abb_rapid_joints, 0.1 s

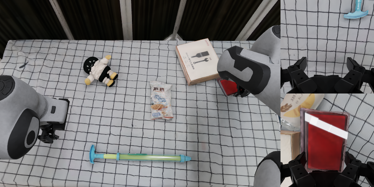R joints 1 29 -12 -109 8 137 3, 616 -366 91, -1 0 -100, -90 -44 1, 77. L joints -4 -12 12 -159 5 147 46, 378 299 133, 0 0 -100, -100 -6 0, 85. Camera 246 -9 823, 38 3 -93, 9 -100 1
T_ROB_R: MoveAbsJ [0.6,29.3,-11.7,-109.2,8.0,137.2,2.9], vmax, fine, tool0;
T_ROB_R: g_MoveTo 76.7;
T_ROB_L: MoveAbsJ [-3.5,-11.8,11.7,-159.2,4.6,147.4,45.7], vmax, fine, tool0;
T_ROB_L: g_MoveTo 84.8;

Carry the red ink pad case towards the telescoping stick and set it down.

T_ROB_R: MoveAbsJ [0.6,29.1,-11.6,-109.6,8.0,137.3,2.7], vmax, fine, tool0;
T_ROB_R: g_MoveTo 63.6;
T_ROB_L: g_MoveTo 84.3;
